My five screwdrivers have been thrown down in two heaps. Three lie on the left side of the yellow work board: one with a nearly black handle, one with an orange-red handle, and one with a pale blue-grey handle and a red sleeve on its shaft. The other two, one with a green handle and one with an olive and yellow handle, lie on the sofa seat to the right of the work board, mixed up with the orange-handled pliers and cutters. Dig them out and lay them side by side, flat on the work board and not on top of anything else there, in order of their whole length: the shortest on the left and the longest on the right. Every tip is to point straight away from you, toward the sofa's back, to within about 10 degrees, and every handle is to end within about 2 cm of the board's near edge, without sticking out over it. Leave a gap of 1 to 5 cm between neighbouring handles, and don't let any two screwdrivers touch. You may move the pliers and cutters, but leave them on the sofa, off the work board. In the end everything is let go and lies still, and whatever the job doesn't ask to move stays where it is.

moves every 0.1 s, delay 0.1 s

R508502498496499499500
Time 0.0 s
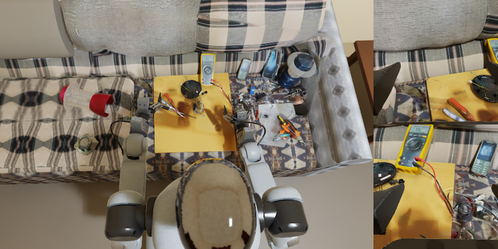C571 R560806383484527595599501516099e587759227 L456768383514525596599501485098e443765224

R515503497492498499500
R537503494484495497485
R551506491476492495485e555482514
R566501493473492492477
R566501492472491491484
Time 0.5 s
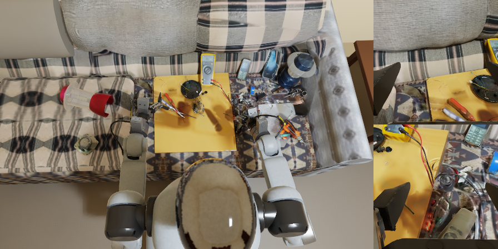C571 R575812378478556580597501526084e604752232 L456768383514525596599501485098e443765224

R568503491471491490478
R570507490470491489484e611383581
R577515482467489484477e583364598
R589521475463490482484e544366608
R605520470461491480480e515374613
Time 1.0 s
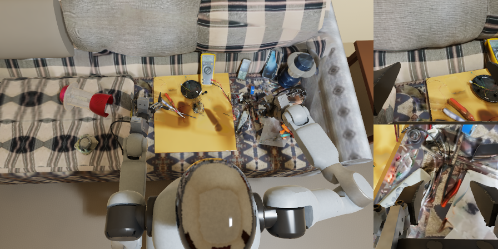C571 R595814377476586545590502543052e638721263 L456768383514525596599501485098e443765224

R630515467458493476487e492377620
R642506471463496474489e485392604
R649494478468498473494e480406589
R644482488477501475500e483422566
R626474497486503478500e487441543
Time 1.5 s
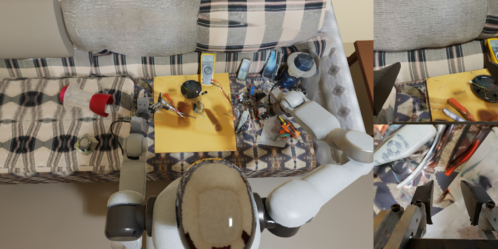C571 R604825368483598510584509554033e637699291 L456768383514525596599501485098e443765224

R589474504494503485500e493463521
R534488503499501494500
R500501498
hold
hold
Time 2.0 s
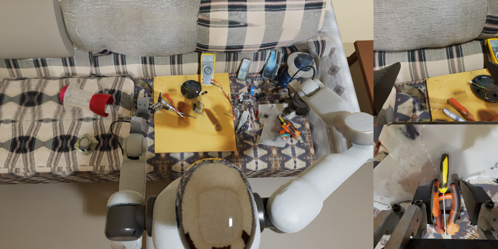C571 R631819370499600502586500552032e634686301 L456768383514525596599501485098e443765224

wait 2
R501506499
R501511498500501500500
R501523497
R501532498500502500500e487514515
R501530498e486513516
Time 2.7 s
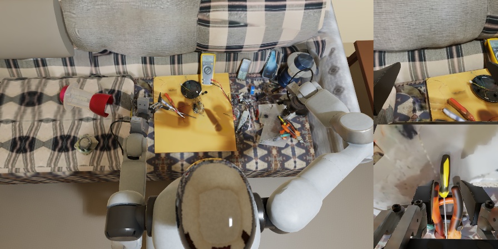C571 R630825369498600502586500551032e632689302 L456768383514525596599501485098e443765224

R506524497
R505517499
R502513499
R501508500
R500506500e493500508
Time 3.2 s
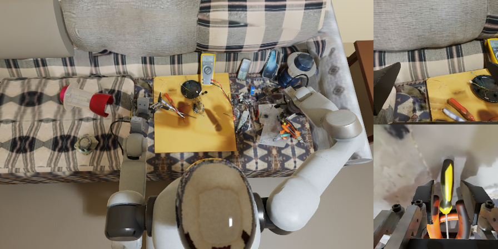C571 R631835369500600502586500550032e627694307 L456768383514525596599501485098e443765224

R500503501500501500468e494498507
R504501500500500499468
R503500500500500500479
R502500500500500500486
R502500500500500499486
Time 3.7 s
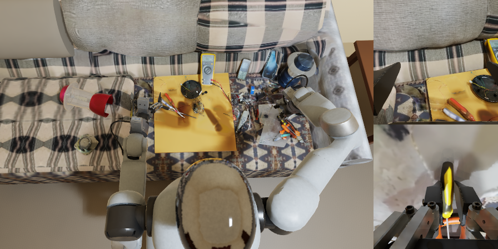C571 R631836369499600502587500550016e625694309 L456768383514525596599501485098e443765224

R501500500500500500486
R500491500
R500483500
R500465501
R499452500
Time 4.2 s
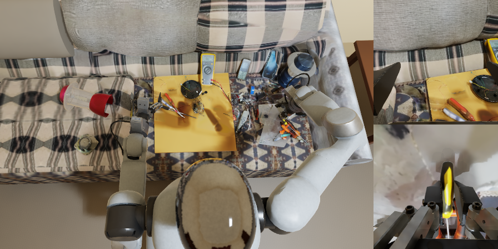C571 R632831369499600501587500550016e627691308 L456768383514525596599501485098e443765224

R498459502
R495473500e503474498
R496489498e498483503
R501496499
hold
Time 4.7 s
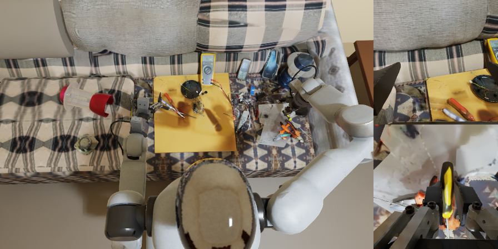C571 R631817369499600502587500550016e631679305 L456768383514525596599501485098e443765224

hold
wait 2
R493500498500496500490
R487500496501492500490
R472500492501481500490
R460500487500473501490e493482508
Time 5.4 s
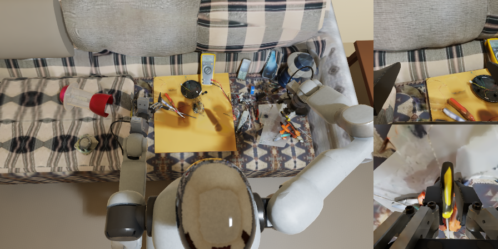C571 R628816368500600503581499559016e631677305 L456768383514525596599501485098e443765224

R448500484499468502490e489481512
R448500482500465501490
R445501480500465502490
R444501480499465502490
R445500482499465501490
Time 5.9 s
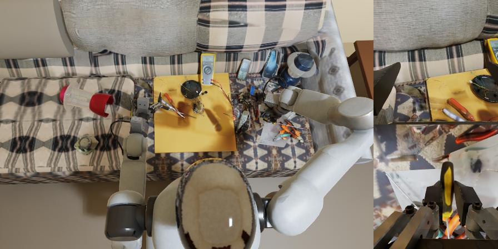C571 R604817360496600502533499594016e626670309 L456768383514525596599501485098e443765224

R446500482499465501490
R446500481499465502490
R447500481499465502490e481497517
R448500482499465501490e479498517
R444500482499465502490
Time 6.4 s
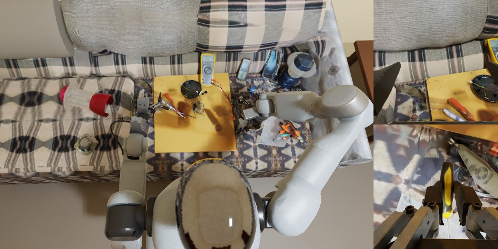C571 R578817351494600498469500595016e615666319 L456768383514525596599501485098e443765224

R443500482499464502490
R446500482499465502490
R447500482499465501490
R447500482498465501490
R446502482498465501490e462508517
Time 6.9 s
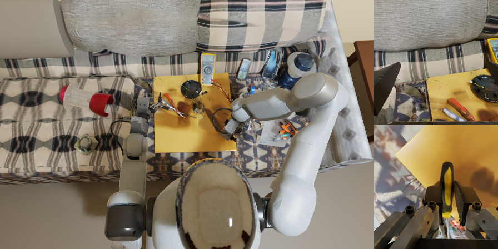C571 R551816342495600493418500557016e596665329 L456768383514525596599501485098e443765224

R449504484499466500490e465513514
R457513486498474501490
R466520491499480501490
R484527497500489500490
R492530499500496500490e504538500
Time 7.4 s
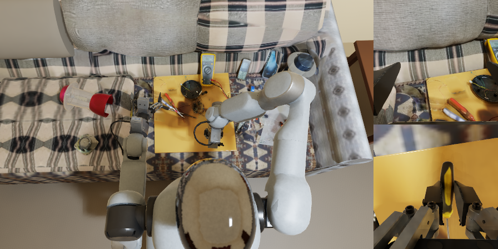C571 R530822335498599489401500511016e579671335 L456768383514525596599501485098e443765224

R500525501e515535497
R497517499
R497508502
R498505502
R498502501500500500514e508509497
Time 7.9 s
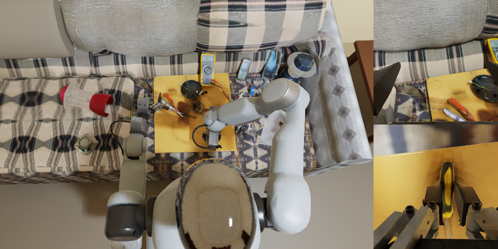C571 R530831335499599489400500510016e581683335 L456768383514525596599501485098e443765224

R498501500500500500512e509508497
R497500500500501501510
R498500501
hold
hold
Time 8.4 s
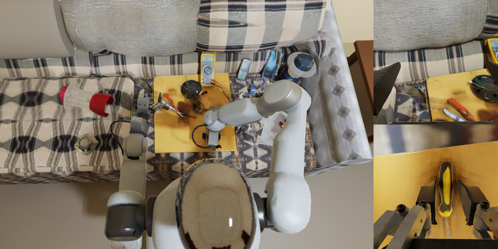C571 R529832335499599489400500510026e583684334 L456768383514525596599501485098e443765224

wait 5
R500493500
R500485500
R502469500
R503458500500501500500e524476493
R517465501500506500500e536480487
R529476500501511501500
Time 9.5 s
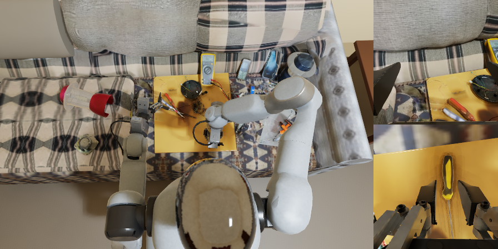C571 R531820336499599489401500512026e590677332 L456768383514525596599501485098e443765224

R550489500501517500500
R562496500501520499500
R569500501500522498500
R567500501500523499500e551499461
R568500503501523499500e549502457
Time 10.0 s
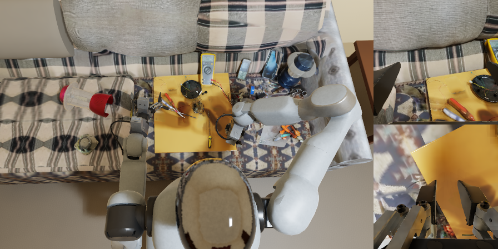C571 R559815338496600492411500545026e614672320 L456768383514525596599501485098e443765224

R568500503501523499500
R568500504501523499500
R569500505502523498500
R569500505501523498500
R568499505501523499500e523507462
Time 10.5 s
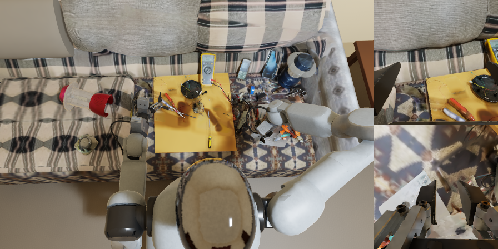C571 R594815342495600497437500577026e634672300 L456768383514525596599501485098e443765224

R570499506501523498500e520509464
R568500505501523498500
R562500506501521498500
R559500504500520498500
R540500503500513499500
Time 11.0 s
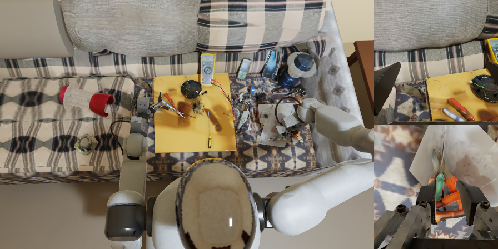C571 R627815345497600500472500596026e643675286 L456768383514525596599501485098e443765224

R526500502500508499500
R509500501500503500500
R503499500e502504496
Re501504497
R498500500
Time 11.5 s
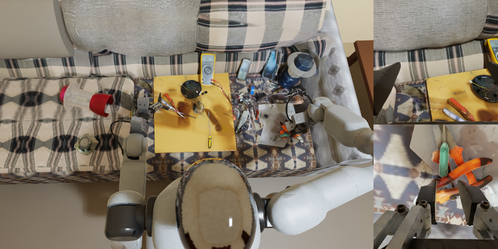C571 R637815346499600500482499598026e644676284 L456768383514525596599501485098e443765224

R498500500
R498500500
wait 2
R496500499
R494500498
R489506498
R486511498
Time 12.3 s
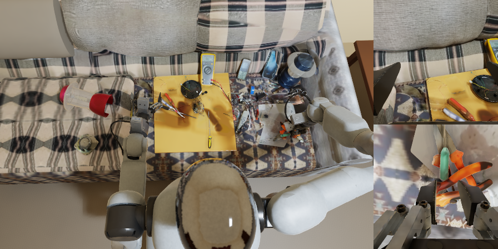C571 R635816346498600500482499598026e644677284 L456768383514525596599501485098e443765224

R487522497500500500505
R491530497500500500505
R498528498
R502523499
R503516501
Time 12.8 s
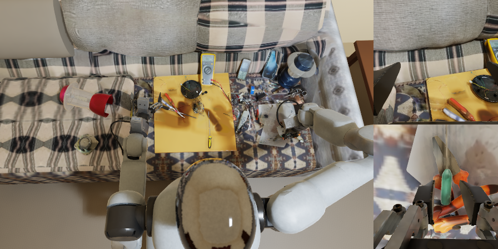C571 R630827345498600500482499598031e641681290 L456768383514525596599501485098e443765224

R502512501
R502508502
R501505501
R501502501500500500469
R500501502500500500469
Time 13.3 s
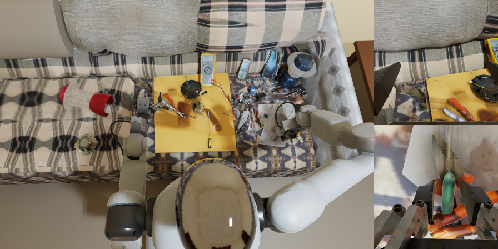C571 R630832345498600500482500598026e639684293 L456768383514525596599501485098e443765224

R500500502500500500480
R501500501500500500488e502503496
R501500501500501500488e502503496
R500500501500501500488
R501493500
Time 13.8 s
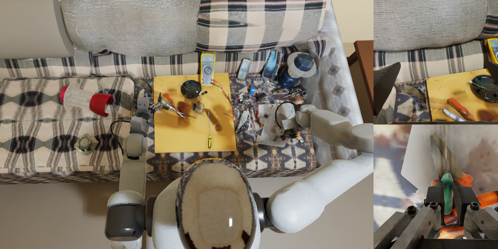C571 R630832345498600500482500598013e639684292 L456768383514525596599501485098e443765224

R501486500
R501473500
R500463500
R499468501
R497478502
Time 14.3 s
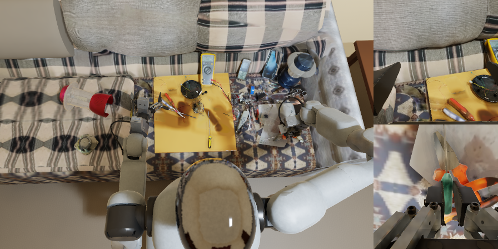C571 R631821345499600499482500598013e642679287 L456768383514525596599501485098e443765224

R499490499
R500496500e503502493
hold
hold
hold
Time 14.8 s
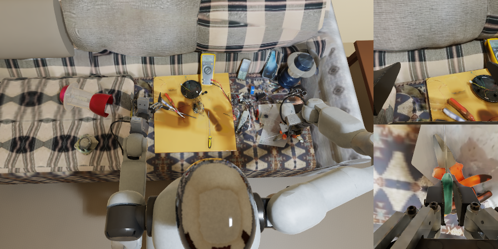C571 R630817345498600500482500598013e644678283 L456768383514525596599501485098e443765224

hold
hold
hold
hold
R492500500500503500490
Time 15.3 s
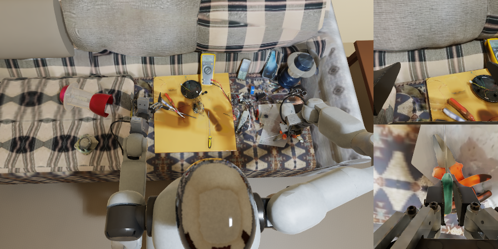C571 R630817345498600500482500598013e644678283 L456768383514525596599501485098e443765224

R484500499500506500490
R463500499500514501490
R447500500501520501490
R433500499501522502490
R429500497500524502490
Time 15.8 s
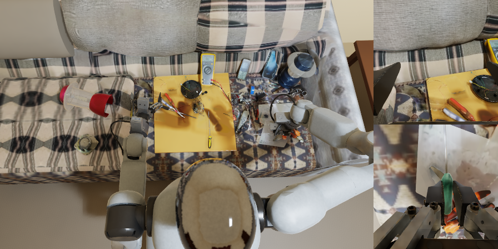C571 R615817344499600501509499600013e643679286 L456768383514525596599501485098e443765224

R427500498500524501490
R427499499500524501490
R428499497500524502490
R436499496500528498490e451469567
R433500494499531497490e454489557
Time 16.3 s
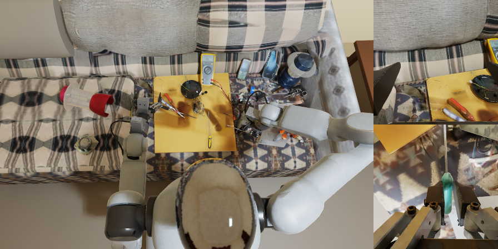C571 R580817342495600502549501587013e633679302 L456768383514525596599501485098e443765224

R426500494499533497490e456506548
R420500493498534497490e455517544
R415500492498534498490e452522541
R415499493499532499490e450525537
R419499494500530500490e452528530
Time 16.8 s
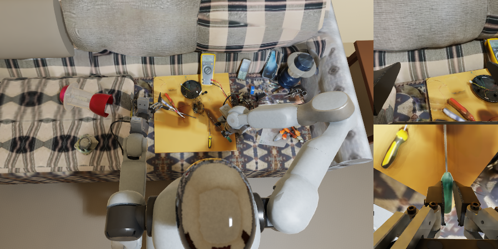C571 R546817339499600503587499549013e613682321 L456768383514525596599501485098e443765224

R427501498500526501490
R433502500500526501490
R441508502501522500490e466546506
R451515501501518500490e472553497
R469525499500513501490
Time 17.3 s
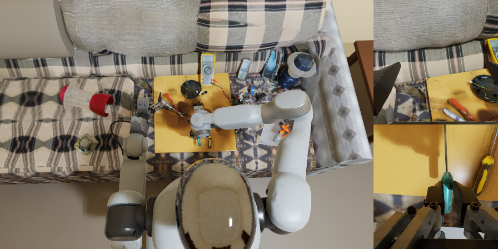C571 R512819336501600504600499505013e591699329 L456768383514525596599501485098e443765224

R484529500500506501490
R498526502e496531488
R501521501e500530486
R500513499
R500507501
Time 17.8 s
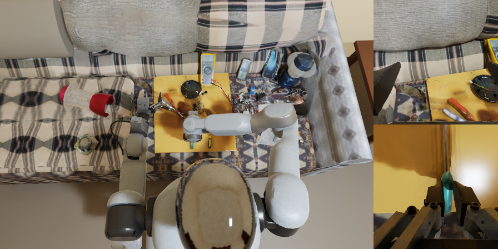C571 R506830335500600504600500497013e586715325 L456768383514525596599501485098e443765224

R500503502
Re501510494
R500500501500500500514e502510494
R500501499499501500512
R500500501500501499509
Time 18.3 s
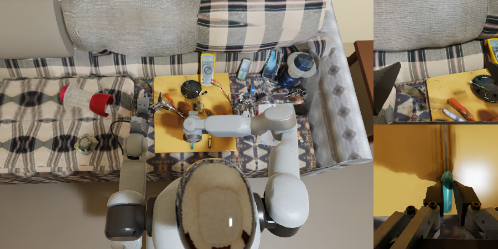C571 R505831336500600504600500497018e587718323 L456768383514525596599501485098e443765224

hold
hold
hold
hold
hold
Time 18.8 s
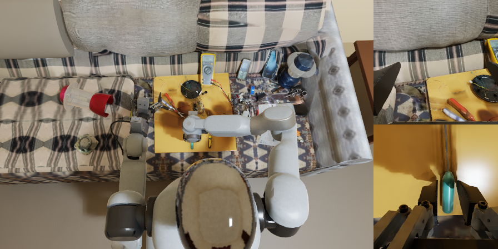C571 R505832336501600504600500496023e587718323 L456768383514525596599501485098e443765225

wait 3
R500493500 L500503501496500501500
R500487500 L501505501492500502500
R500472501 L502506504483501504494e467500536
R503461501e516490499 L503511505475501505494e356448584
R516464502e528489494 L503508509472502508490
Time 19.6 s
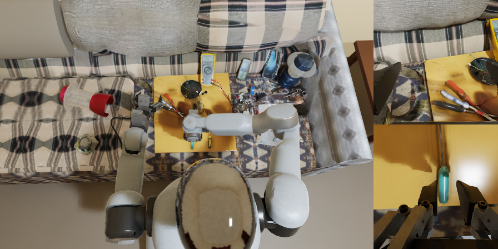C571 R507824336502600503600498495023e590716323 L457772384515543589599499485096e433762235

R529472501 L499530501460501511493e357370646
R549480500 L483545497449500517490e390342660
R559484500 L462556494440499523493e424313664
R566487500 L440559493437504530490e462264664
R566488499 L418556497436509536493e521220660
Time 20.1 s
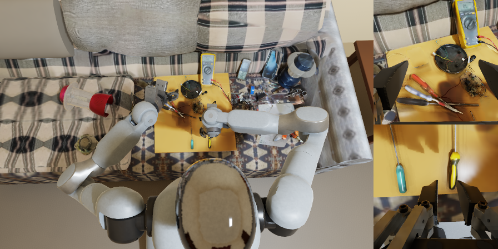C571 R529813337501600504600499495023e611707316 L483774388531567567594489467082e398735277

R566488499e549483457 L393549507445516542490e570219638
R566488499e545484454 L367538523454521546493e612235616
R565487499 L344524546470526546490e613273587
R565487500 L330513567484532544493e609313562
R563487502 L322502587496538540490e597357539
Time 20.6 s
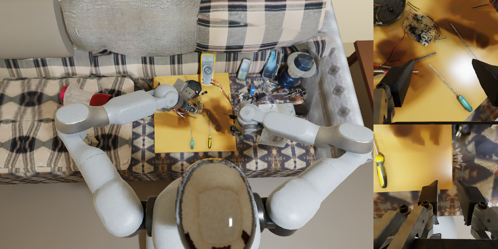C571 R564807338501600503600499496023e635697296 L504797370538591515574480435068e408692317

R562488502 L333494596504545534493e580405523
R548490502 L364490589507550526490e556454513
R536493502 L412495560505550518493e538491510
R516496502 L457505533503545510489e525512509
R506498502 L491516516501535503492
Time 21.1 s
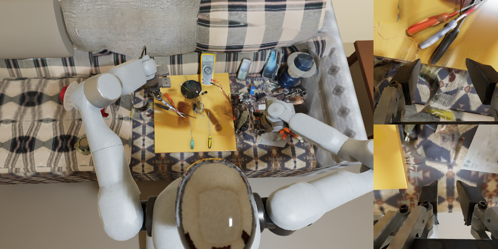C571 R588803340501600503600499496023e645689281 L463801392513599501516499401055e432666329

R499498502 L502521506499534501490
R499499501e500492504 L502520508500534500493e508530505
Re499491505 L500518510501533500490e504532503
L503519509500532499493
L503516508500528500492
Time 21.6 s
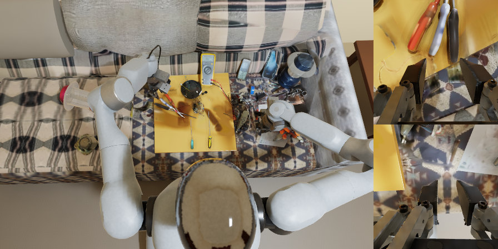C571 R589802340501600504600499496023e645687281 L463811396510599493452499412040e438679332

L502513508501523500495
L499507507501514500500e499518499
Re499491505 L499504504501506501500e493514498
Re499491505 L502501502
hold
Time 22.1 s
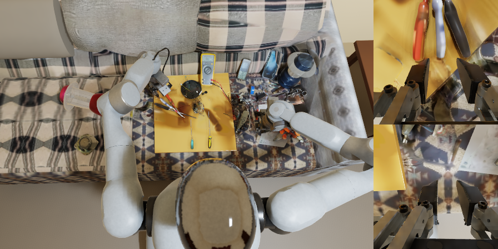C571 R589802340501600504600499496023e644685281 L464816399507599491428499431035e441688332

hold
hold
hold
L500506499
L500511498
L502522496
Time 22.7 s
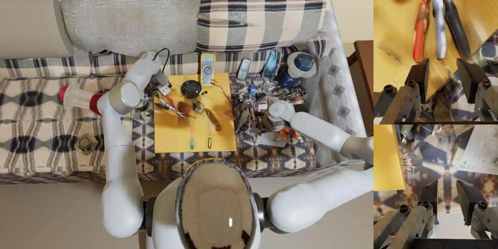C571 R589802340501600504600499496023e644685282 L464817399507599491428499430035e442690332

L504529496e503532496
L503528497e502533495
L503522499
L500513502
L502510501
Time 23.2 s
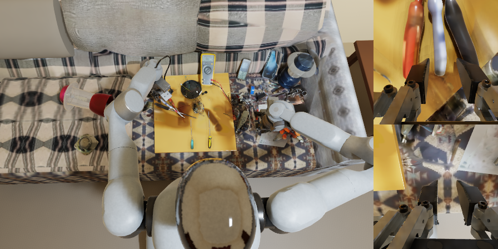C571 R589802340501600504600499496023e644684282 L465829397507599491428499431035e443702330

L502507501
L502505500
L502502501500500499466e498508498
L502501501500500499466e497506498
L501500500500499499477
